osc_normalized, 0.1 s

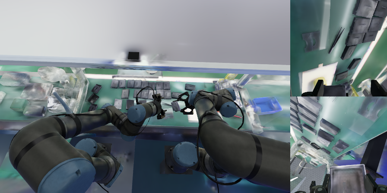R 285 -224 176, -4 88 -48, -85 -28 -45, 54. L 288 -150 189, 53 -48 -70, 84 25 48, 75. Camera -135 -45 1023, 49 1 -87, 4 -100 1

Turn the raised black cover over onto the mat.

[0.000, 0.000, 0.000, 0.000, 0.000, 0.000, 0.00, -0.061, -0.054, 0.049, -0.067, -0.013, -0.017, -0.70]
